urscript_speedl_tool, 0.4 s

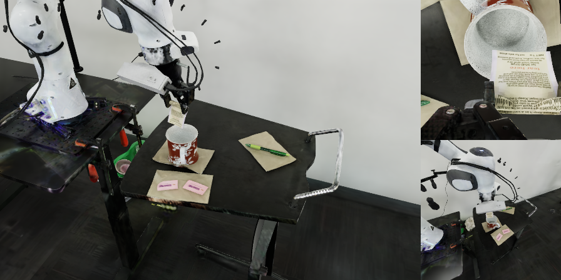R -92 524 799, 13 98 16, -82 1 57, 54. Camera 705, 0 63 78, 100 0 0

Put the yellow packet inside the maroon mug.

speedl(in_tool([0.017, 0.000, 0.089, -0.01, -0.01, -0.01]), a=5)
rq_move(216)
